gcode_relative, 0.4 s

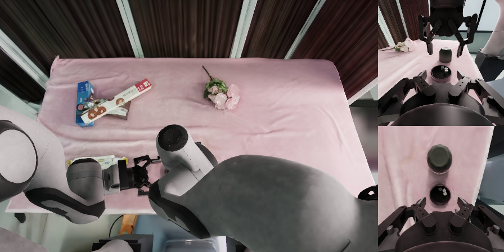R 307 38 83, 1 3 -100, -100 -6 -1, 85. L 298 102 50, 23 -92 -33, -97 -24 1, 85. Camera 136 -18 855, 41 2 -91, 1 -100 -2

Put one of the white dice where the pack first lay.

T1 G91 G1 X-0.1 Y0.6 Z-0.3 A0.0 B0.0 C0.0 S85.0
T2 G91 G1 X-0.3 Y-0.2 Z0.5 A0.0 B-0.1 C0.2 S84.6
